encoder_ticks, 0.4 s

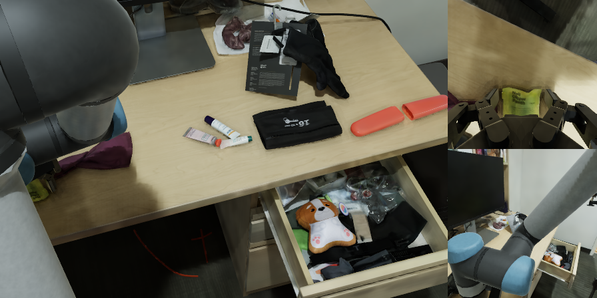R joints -170 -67 124 -146 -90 166, 451 212 15, -1 0 -100, -39 92 0, 74. Camera -194 32 851, 60 -19 -78, -30 -95 0
110,1281,3454,387,1024,3942,74

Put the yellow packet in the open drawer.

109,1276,3455,389,1025,3940,44
